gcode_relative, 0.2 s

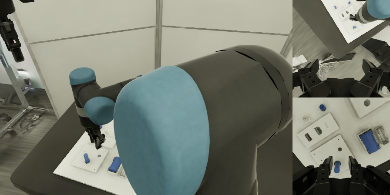R 351 271 107, -1 1 -100, -64 -77 0, 33. L 327 440 464, -1 0 -100, -65 -76 0, 85. Camera -123 -12 700, 79 14 -60, 18 -98 0

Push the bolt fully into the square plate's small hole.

T1 G91 G1 X57.7 Y-82.1 Z-21.6 A-0.5 B-0.4 C-6.7 S32.7
